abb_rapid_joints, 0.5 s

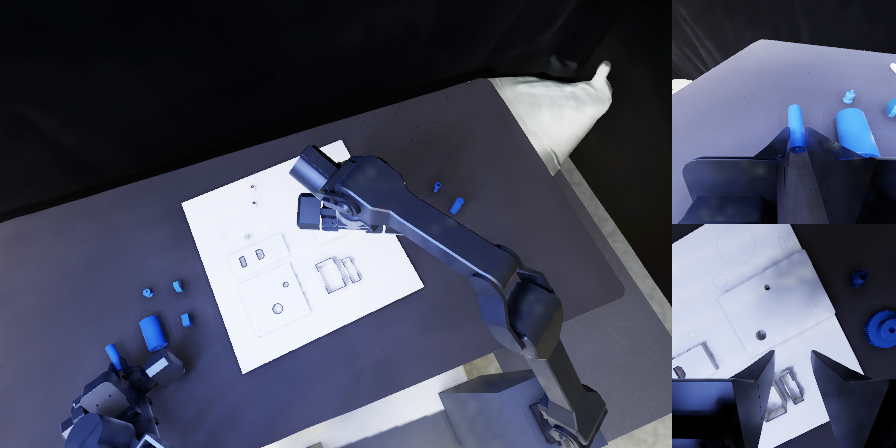R joints 31 134 128 -75 13 53, 441 -33 105, 25 -10 -96, -40 -92 0, 33. L joints 36 98 25 46 15 8, 345 442 45, 85 28 -45, 32 -95 0, 12. Camera 172 98 799, 36 -13 -92, -35 -94 0
T_ROB_R: MoveAbsJ [30.7,133.6,128.2,-74.9,12.6,52.8], vmax, fine, tool0;
T_ROB_R: g_MoveTo 33.1;
T_ROB_L: MoveAbsJ [35.7,98.2,24.7,45.9,15.2,7.9], vmax, fine, tool0;
T_ROB_L: g_MoveTo 11.5;

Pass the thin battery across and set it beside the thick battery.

T_ROB_R: g_MoveTo 34.1;
T_ROB_L: MoveAbsJ [35.7,105.7,23.5,54.9,14.8,7.7], vmax, fine, tool0;
T_ROB_L: g_MoveTo 6.6;
